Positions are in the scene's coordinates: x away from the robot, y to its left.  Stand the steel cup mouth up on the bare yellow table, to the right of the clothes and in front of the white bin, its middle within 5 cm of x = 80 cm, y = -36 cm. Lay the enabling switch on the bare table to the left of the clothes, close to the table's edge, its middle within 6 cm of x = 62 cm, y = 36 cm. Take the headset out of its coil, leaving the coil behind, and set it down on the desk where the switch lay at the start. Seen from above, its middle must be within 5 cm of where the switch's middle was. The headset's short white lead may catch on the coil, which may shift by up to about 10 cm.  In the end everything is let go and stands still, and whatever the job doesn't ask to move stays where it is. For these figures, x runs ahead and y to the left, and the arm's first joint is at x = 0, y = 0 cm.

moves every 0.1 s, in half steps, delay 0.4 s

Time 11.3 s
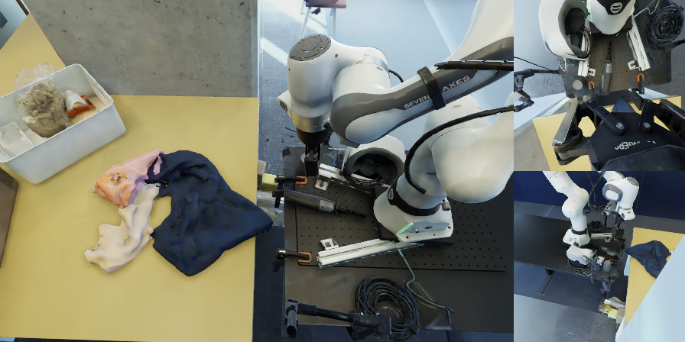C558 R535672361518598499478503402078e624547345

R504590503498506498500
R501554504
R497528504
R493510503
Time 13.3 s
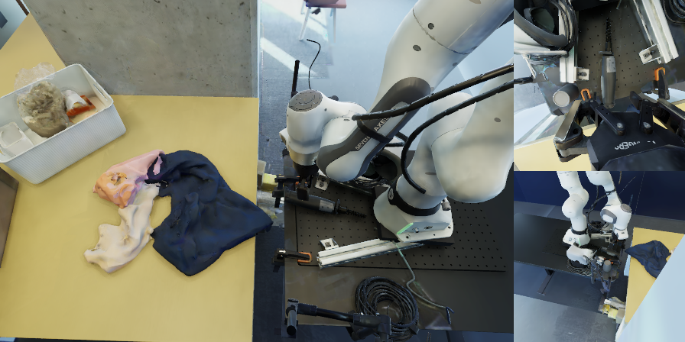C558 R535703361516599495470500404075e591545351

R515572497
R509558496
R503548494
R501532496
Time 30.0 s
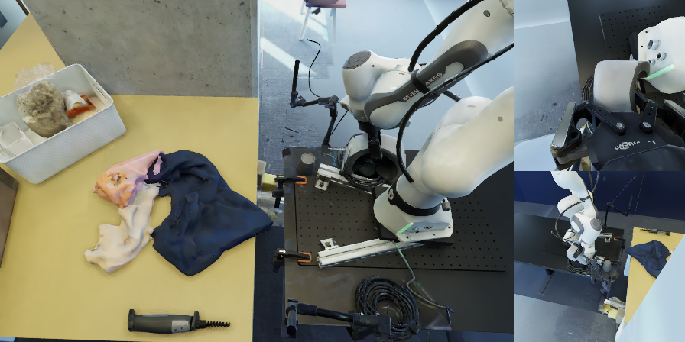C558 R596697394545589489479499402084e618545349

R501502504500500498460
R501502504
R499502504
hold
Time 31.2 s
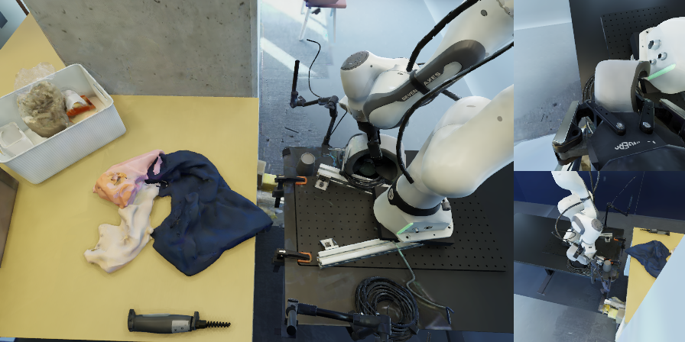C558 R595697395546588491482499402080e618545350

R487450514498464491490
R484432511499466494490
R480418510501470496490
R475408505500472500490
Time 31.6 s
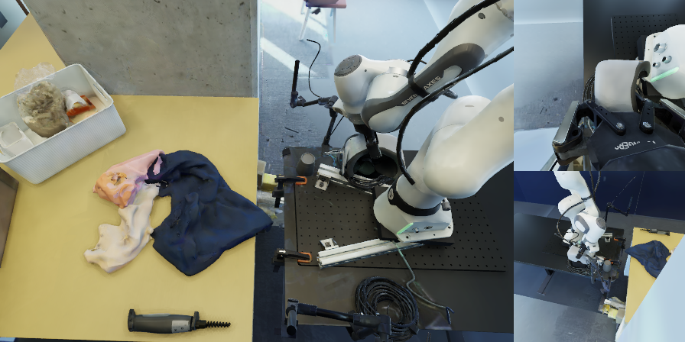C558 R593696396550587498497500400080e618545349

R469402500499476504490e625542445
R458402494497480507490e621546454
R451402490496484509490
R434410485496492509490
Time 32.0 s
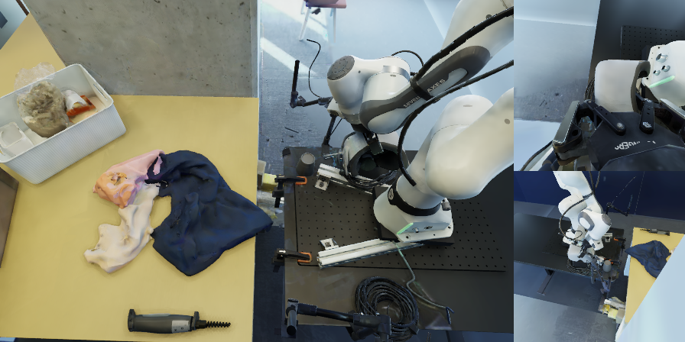C558 R590689398553585506512500401080e623547347

R422416483496498509490
R427430486497502507490
R439440488495504503490
R465456493
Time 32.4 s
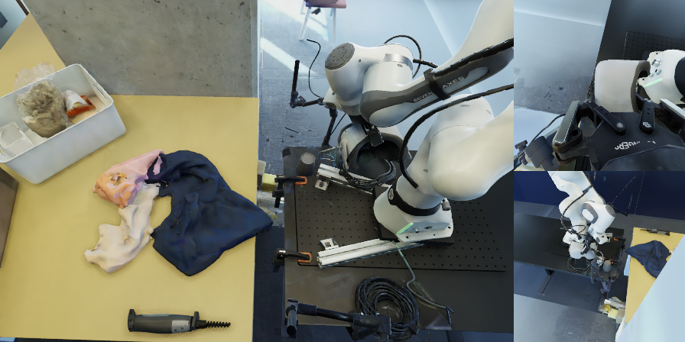C558 R583678398549586510520500402080e633550343

R483468495
R495476495
R499478496
R501478496
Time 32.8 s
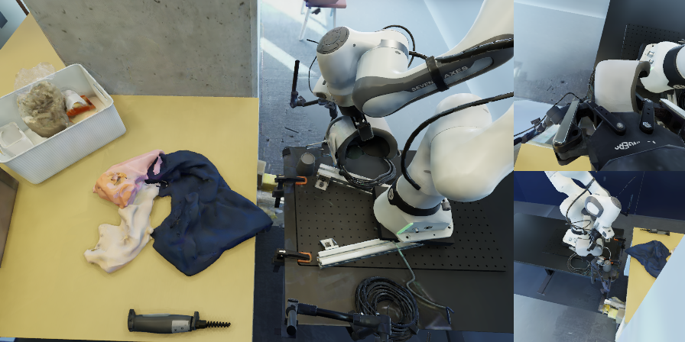C558 R573672396545589509519501402080e635551344

R498480498
R498486500
R500492500
hold
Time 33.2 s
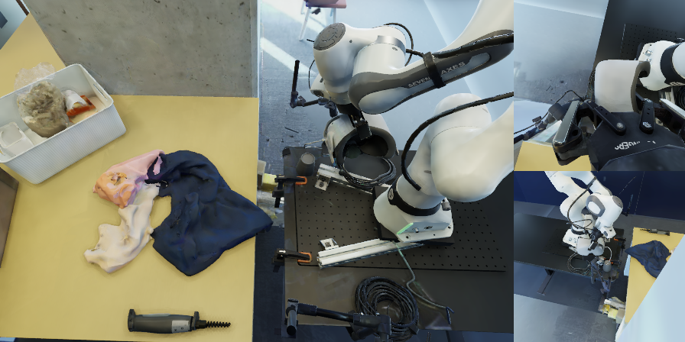C558 R572671396546589508518500402080e634550345

hold
hold
hold
hold
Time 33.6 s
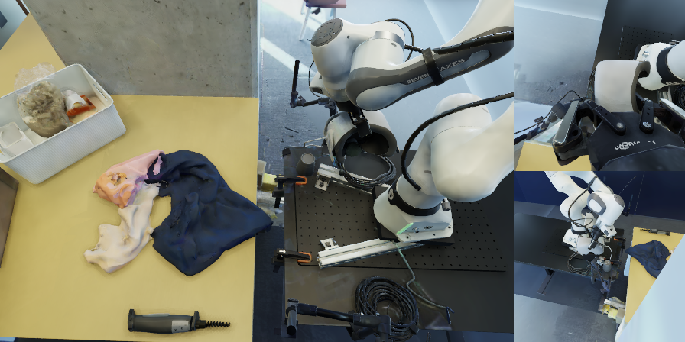C558 R572669396547588508517500401080e634550344

hold
hold
hold
R487502485500502500490
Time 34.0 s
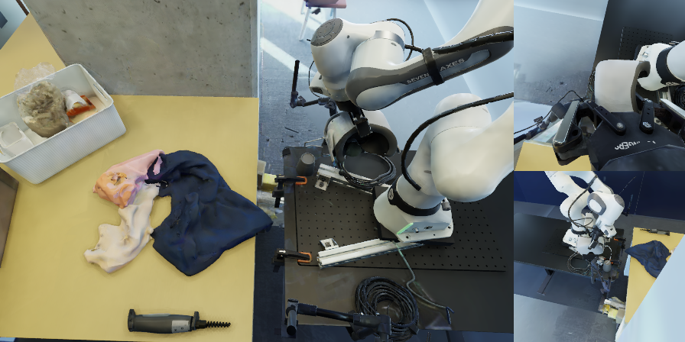C558 R572669396547588508518499402080e634550344

R471502472500506500490
R446502445502510500490
R423502424504514499490
R419506403504514499490
R421510391505514497490
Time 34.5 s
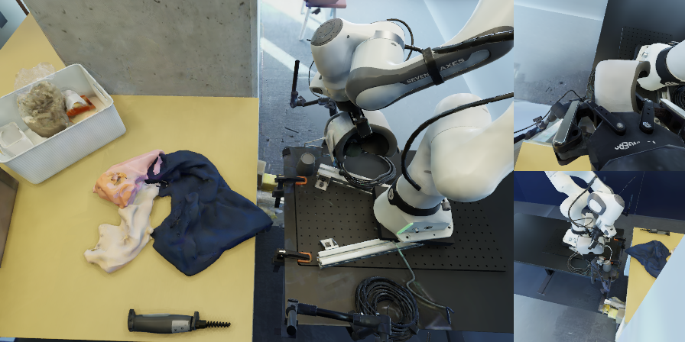C558 R571669394546588506518498402080e633550345

R435516383505512497490
R447518377505510497490
R458536394504508499490
R465550410504508501490
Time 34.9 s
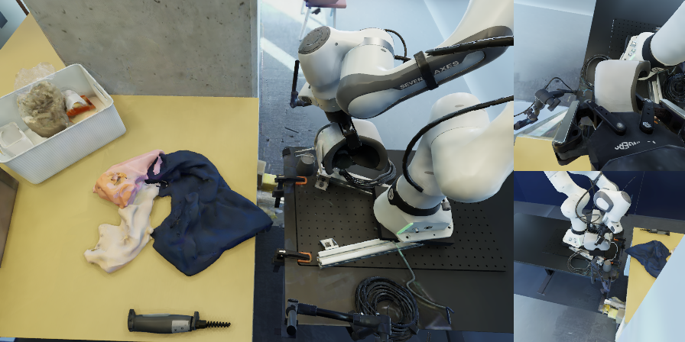C558 R561669380546589503513497401080e629548347

R476572446504506501490
R489590475502506500490
R497594495502506498490
R502592502502508498490
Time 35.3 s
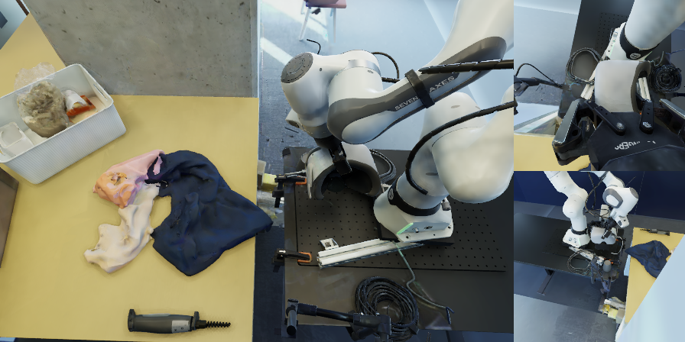C558 R554672363547588502511497401080e622546349

R503576507502508498490
R502560509502508500490
R502548509502506500490
R502542509502506502490
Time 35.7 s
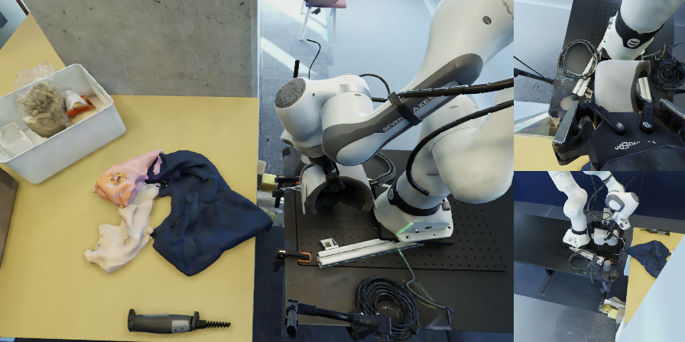C558 R552683359547588502511497401080e612544350

R504538509502506502490
R504538509
R506530509
R507522507
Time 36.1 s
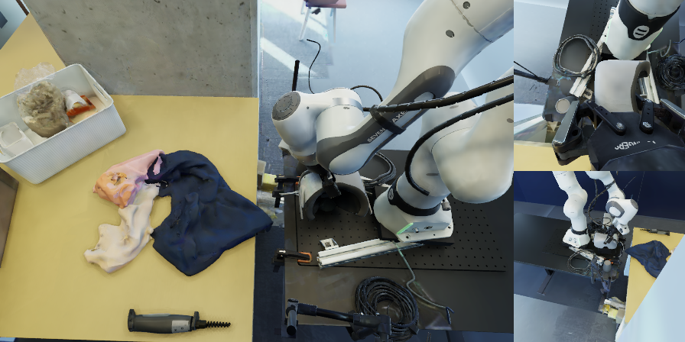C558 R552690360548588502510496401080e603544350

R507516507502504502514
R505512507502504502508
R505510507502504502508
R505510507
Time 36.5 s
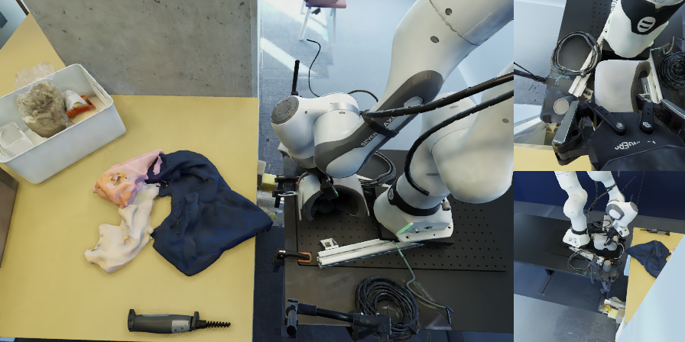C558 R552693360548588501509496401080e599544351

R505510507
R507510505
R507508503
R506506503
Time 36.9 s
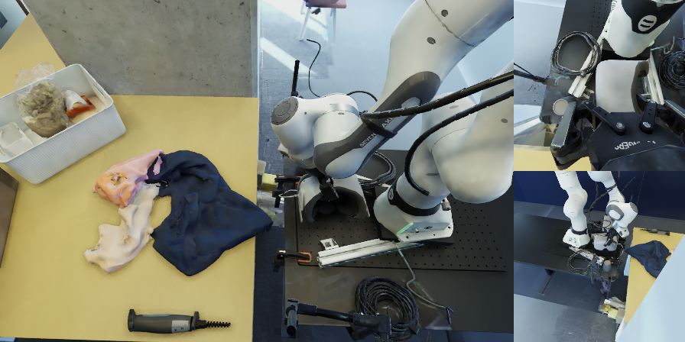C558 R552693360548588501509496400087e598544351

R504504503
hold
hold
hold
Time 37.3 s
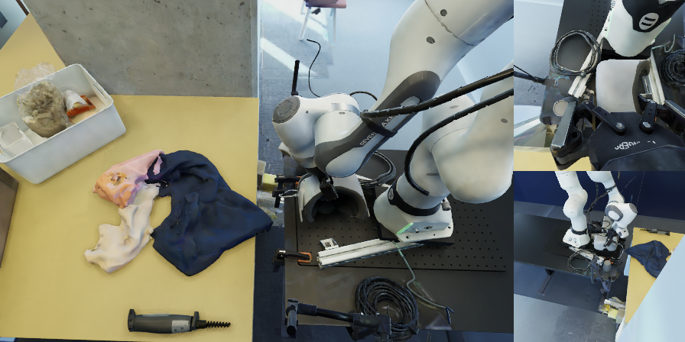C558 R553694361547588500508496400087e598544351

hold
hold
hold
R500482500
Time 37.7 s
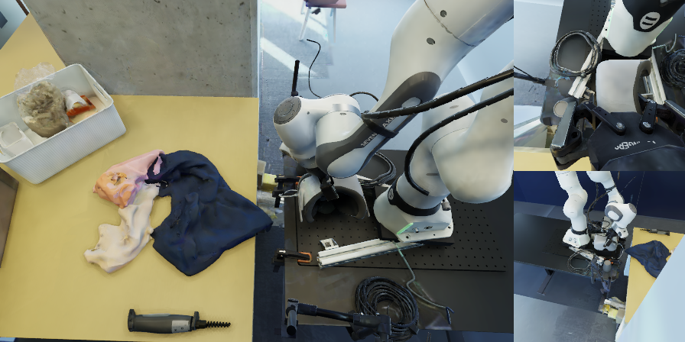C558 R553694361547588501508497400087e599544351

R498464500
R496436499
R494410499
R485394503500502498500
R481388504500504498500
R453406523500514488500
R427428539501524476500
R405458561499536463500
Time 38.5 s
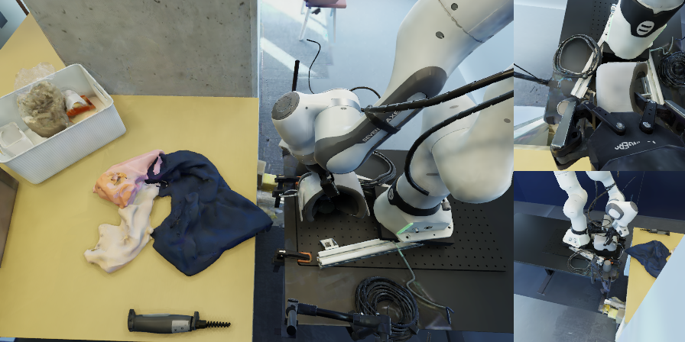C558 R552687362548588501507497400087e603544351

R387484576495544450500
R392518593491548443500
R400544605486548438500
R419570613481548439494
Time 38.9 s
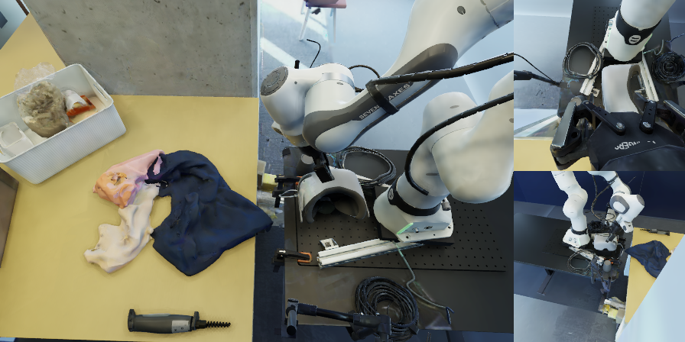C558 R545675368552585499498500400087e600545352

R431582613479546443494
R444594597477540451494
R449598582475534459500
R456600557476526467500
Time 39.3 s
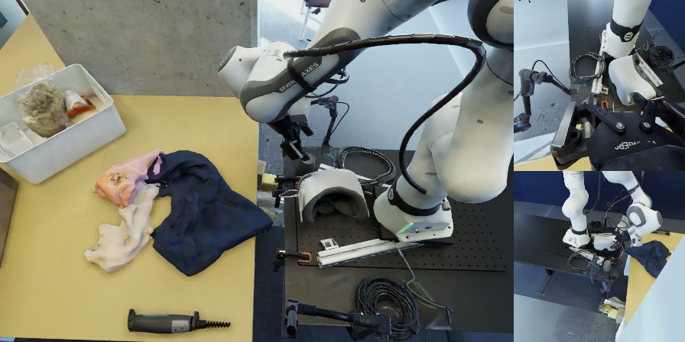C558 R534677384569570482474502404086e571553358

R460598537479520473500
R464580517481514482500
R467560504482510488500
R467530492485506495500
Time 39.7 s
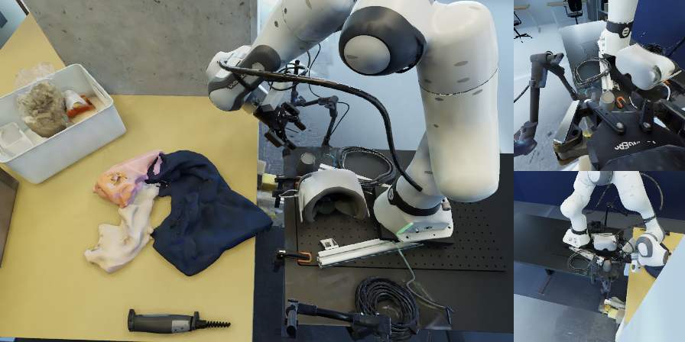C558 R532692401577552464455504411080e546573370

R464506485488506500500
R465492479489504504500
R468484477489504504500
R472484476489504504500
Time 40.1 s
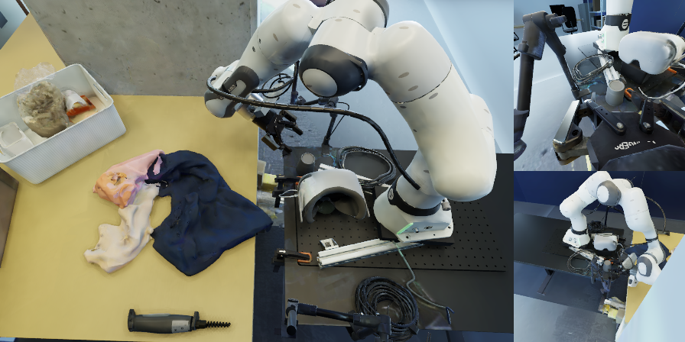C558 R532705406580543458451505413080e536588377

R474484475489504504500
R480490478491502502500
R487494485493502503500
R494498491
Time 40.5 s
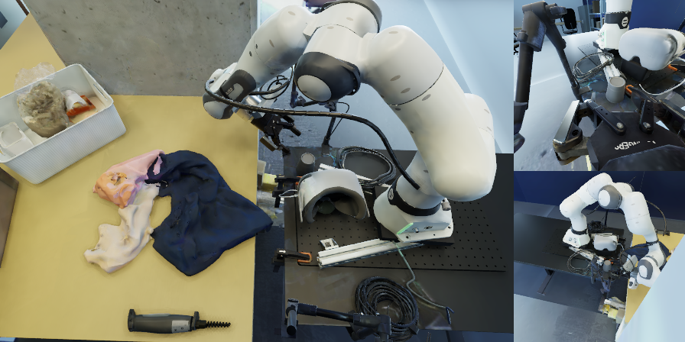C558 R530705406579543457450504413080e535591378

hold
hold
hold
hold
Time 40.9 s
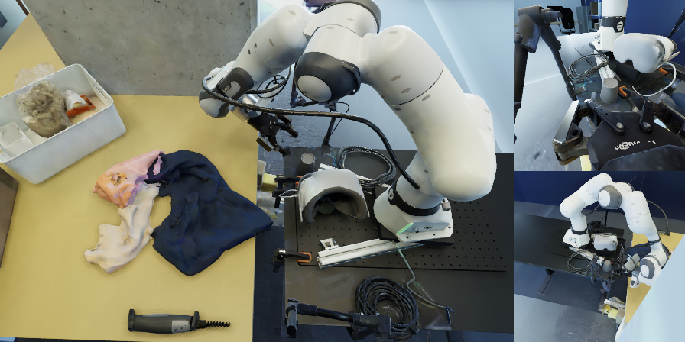C558 R527704403578542454449500414080e535591378

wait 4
R511512494
R523524486500502498500
R540540475500504500500
R551556467502506500500
R560558463
R565554460
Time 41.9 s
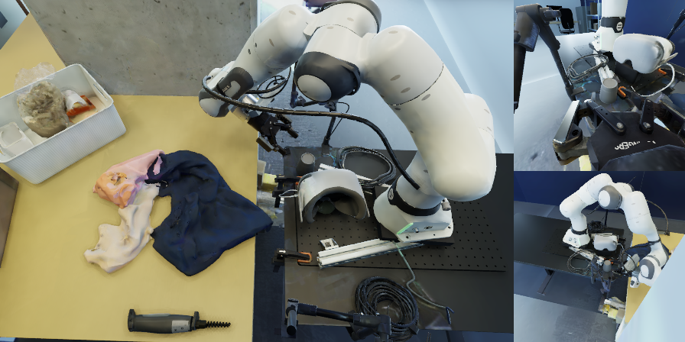C558 R528704403578541453449500414080e535592378

R558544462
R552536465
R540524471
R533518476503500505500
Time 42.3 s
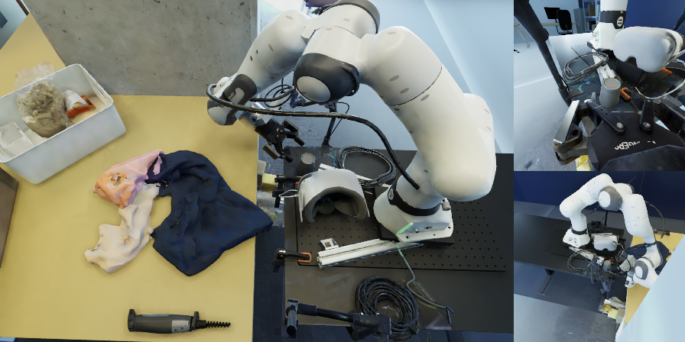C558 R536712398577540451447499415080e535592378

R522508482505500505500
R512500488505500505500
R507496493505500505460
R503492494505500505460
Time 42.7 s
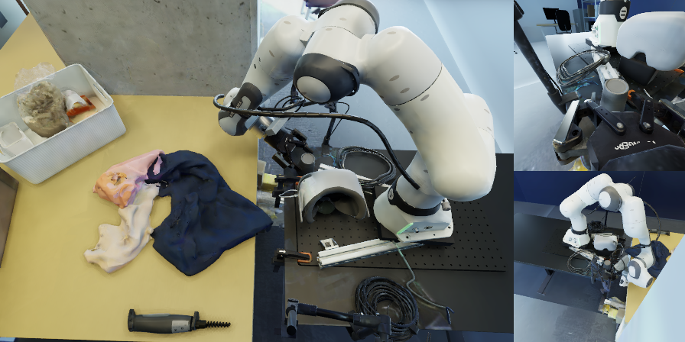C558 R542717394578539450446499416080e535592378

R503492494505500505460
R503492494505500505460
R503492496503500505460
R503492496504500503460
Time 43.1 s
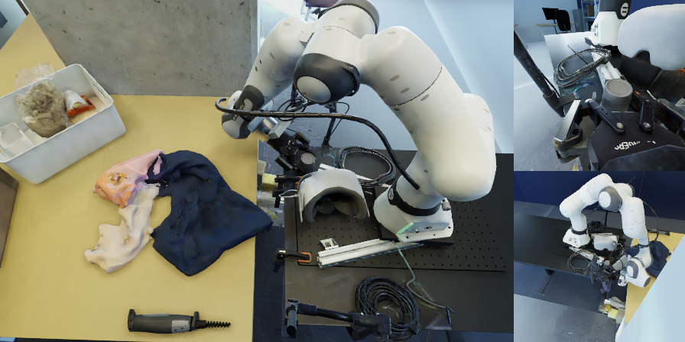C558 R544719393577539450446500416067e535592378

R502494498502500500460
R502496500502500498460
hold
R501502504
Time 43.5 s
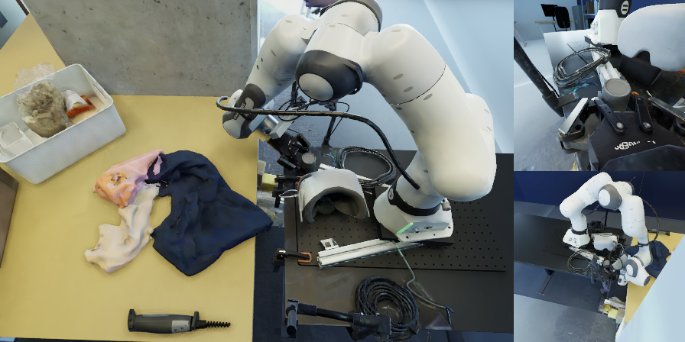C558 R544718393576542451446499416057e536590377

R499504504
R499504504
R495484505
R490466508
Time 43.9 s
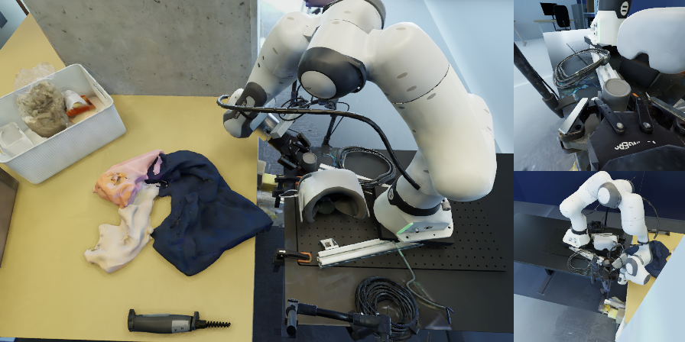C558 R544717392576542451446500416057e536588376

R482430511
R475398513
R475394513
R479402514
R490434510
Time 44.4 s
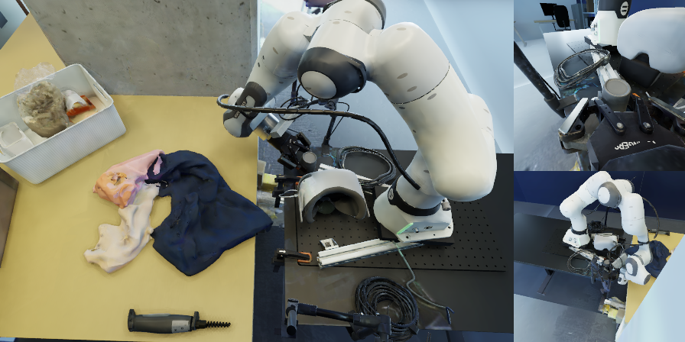C558 R544715393576543451446500416057e537587376

R498460508
R505480505499496496490
R509488504497496495490
R509490504497496495490
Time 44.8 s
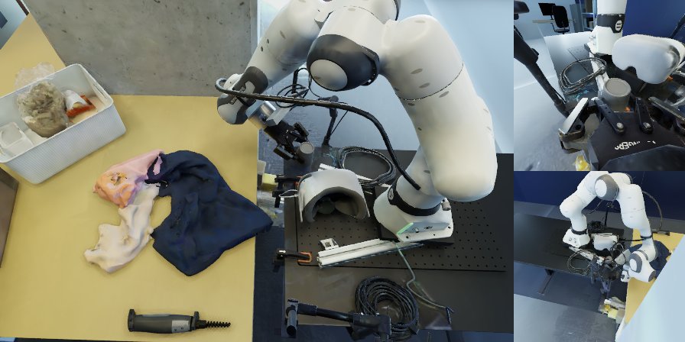C558 R539702394575544450445500417057e540581374

R509490506497496495490
R505492505
R501494504
R500496502
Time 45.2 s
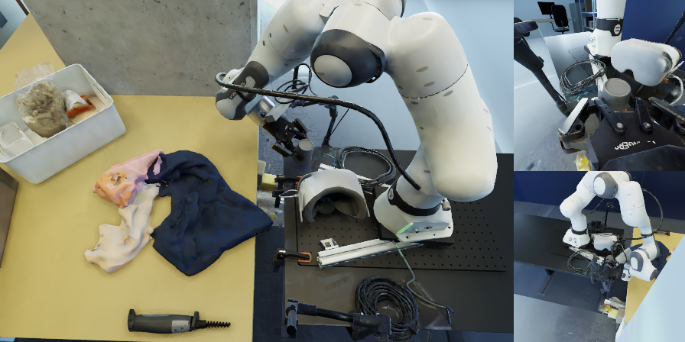C558 R539701394575544450445500416057e541579374

R498498502
R496500501
R496500501
R496502501
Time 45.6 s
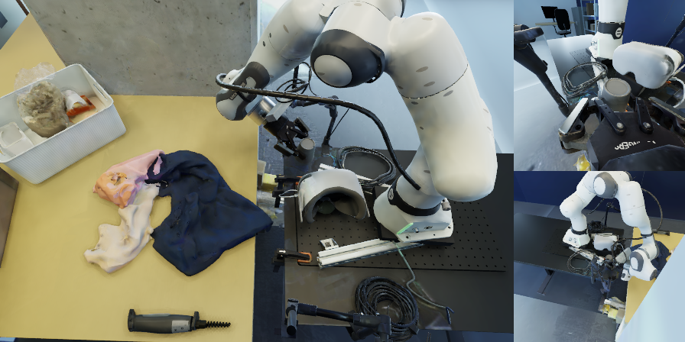C558 R540700395577542451446500416057e541579374

hold
hold
hold
hold
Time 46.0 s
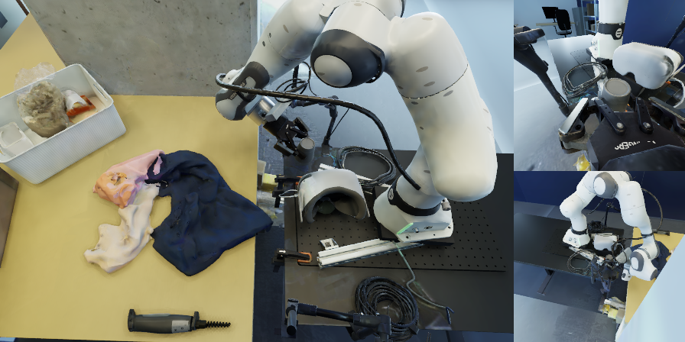C558 R540700395577542451446500416057e541579374

hold
hold
hold
hold
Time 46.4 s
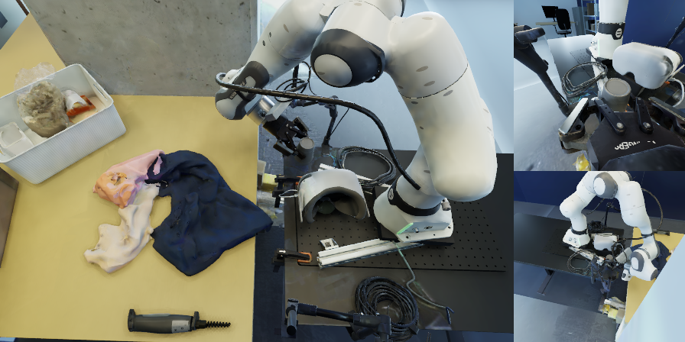C558 R540700395576542451446499416057e541580374

R489504506505500505490
R475506511509500514490
R449512523521500529490
R429514529528500542490
R408510531534502554490
R399504529539502563490
R397502525540504565490
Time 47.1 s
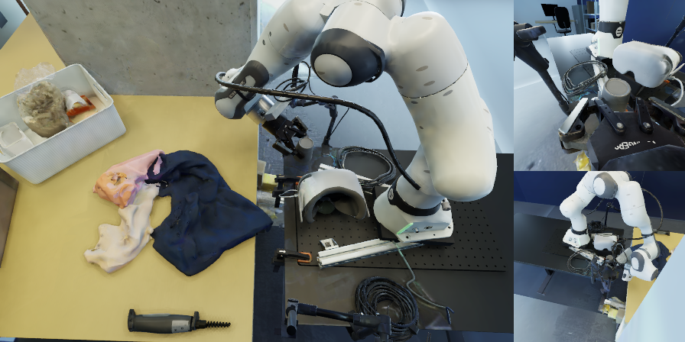C558 R537701397575546453447500415057e542578374

R400500519540506567490
R403502518540508567490
R405504518540508567490
R405504518540508567490
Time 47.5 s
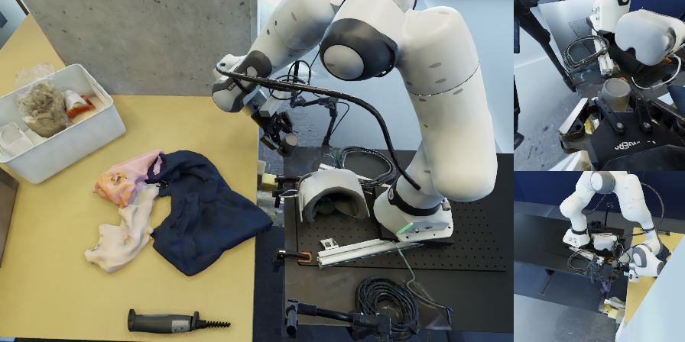C558 R522705405560572465450500414057e546573372

R405502518538508567490
R407502518538508567490
R408500523536506566490
R410500525536504564490
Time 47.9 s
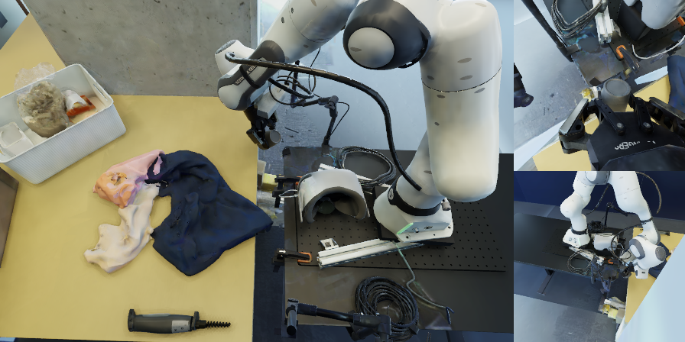C558 R505707412533593482450501413057e552565368

R413498530536502564490
R413500536538502565490
R416504545539504563490
R430518547536504554490
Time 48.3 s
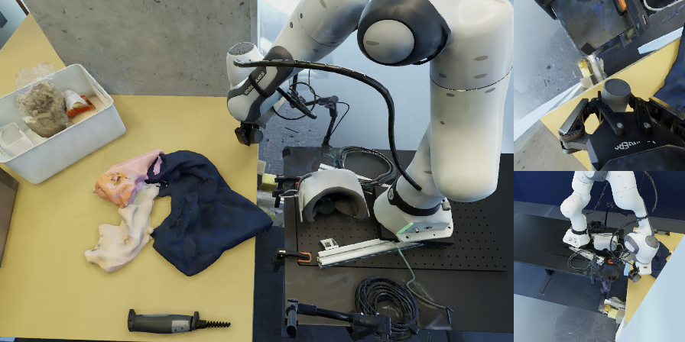C558 R488710417500600500448500414057e554563367

R439530549534504547490
R466552538522504531490
R482566527515504519490
R492562519508502510490
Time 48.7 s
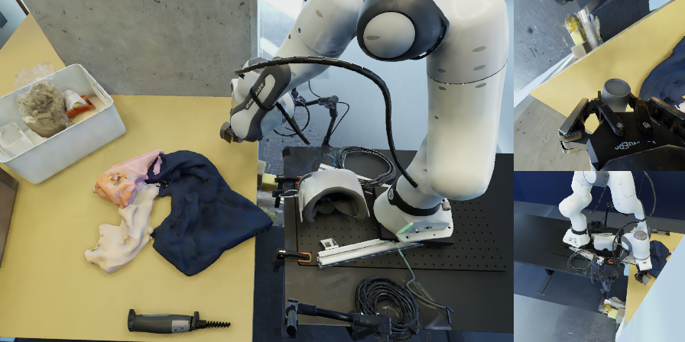C558 R472709420468593518449499414057e553567373

R495550515507502505490
R496536511507502503490
R498528512507502503490
R500516510507500503490
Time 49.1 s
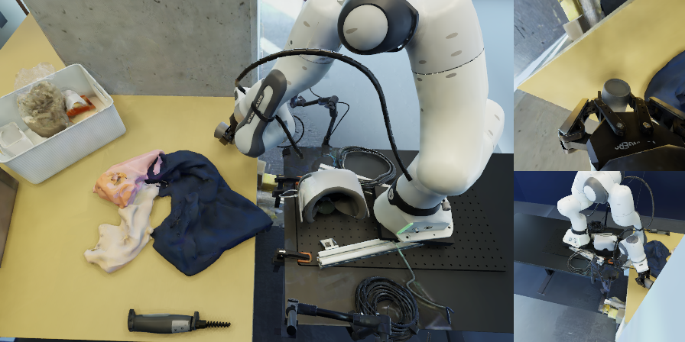C558 R469718424457587525448499415057e550576385

R502508509506500503490
R504502509506500501531
R506498509506502501531
R507498507506502501531
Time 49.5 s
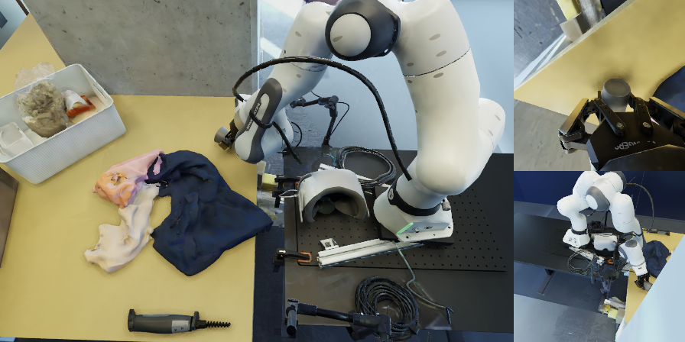C558 R468723424457587525448499415057e547582388

R509500508506502501523
R509500506504502501514
R509502504504500501505
R510500502
